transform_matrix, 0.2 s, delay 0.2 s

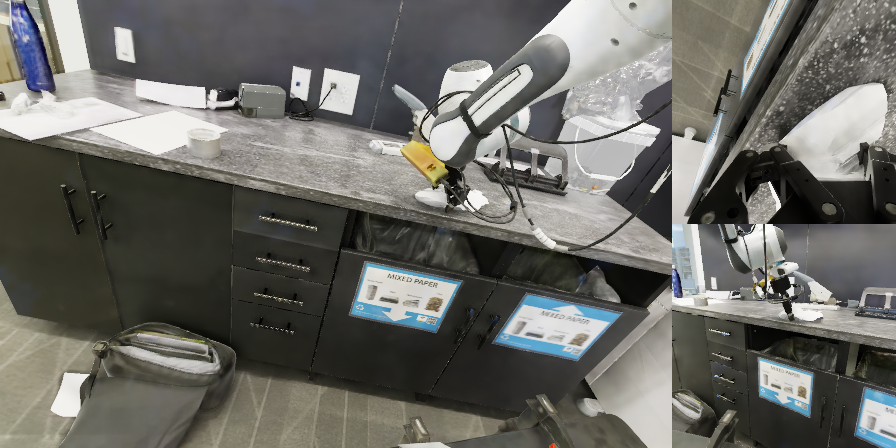R 694 -106 14, 18 -31 -93, 97 23 11, 58. Camera 26 377 372, 80 -26 -54, -18 -97 18
matrix: -0.185 0.966 0.182 0.694 0.922 0.234 -0.308 -0.106 -0.340 0.111 -0.934 0.014; gripper: 0.058

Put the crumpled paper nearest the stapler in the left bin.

matrix: -0.188 0.966 0.176 0.693 0.922 0.235 -0.308 -0.106 -0.339 0.105 -0.935 0.014; gripper: 0.014
